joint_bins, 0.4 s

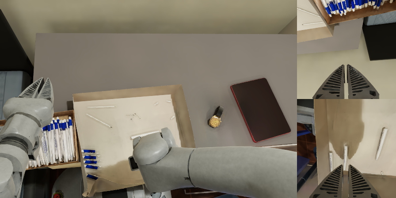R joints 27 -8 -141 -98 63 -55 33, 460 -193 51, 3 -34 -94, 99 13 -2, 16. L joints 3 66 99 -121 78 -10 -47, 689 172 221, 83 -12 -54, 14 99 0, 8. Camera 372 27 881, 34 -19 -92, -14 -98 15

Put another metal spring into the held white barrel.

120 128 134 134 130 117 125 34 128 128 128 128 128 128 128 15
